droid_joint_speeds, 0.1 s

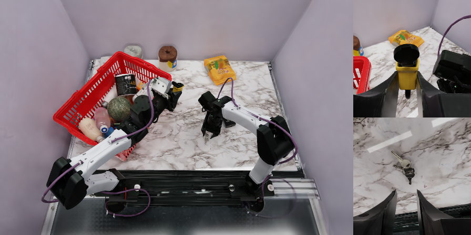R joints 33 100 70 -56 4 53, 247 -122 57, 9 -2 -100, -34 -94 -1, 32. L joints -40 67 49 22 -3 -6, 321 41 315, 79 -61 4, -61 -79 10, 24. Camera -151 56 973, 47 -2 -88, 0 -100 2

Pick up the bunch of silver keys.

[0.01, 0.00, 0.01, -0.01, 0.02, 0.01, 0.68, 0.20, 0.02, 0.12, -0.32, 0.17, -0.67, 1.00]
